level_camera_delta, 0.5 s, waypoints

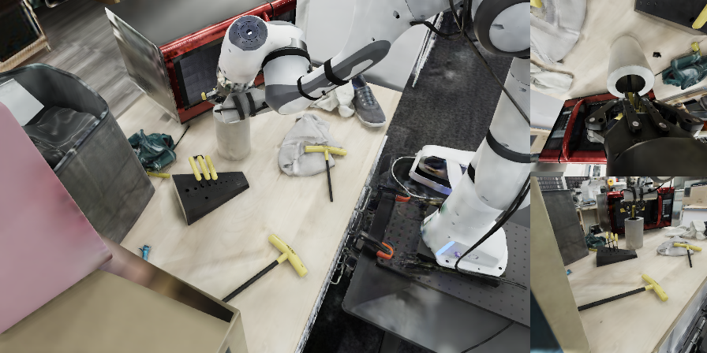R -100 652 773, -21 86 46, -92 -1 -39, 15. Camera 824, 0 79 62, 100 0 0

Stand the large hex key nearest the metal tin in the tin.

R500500500500500500530
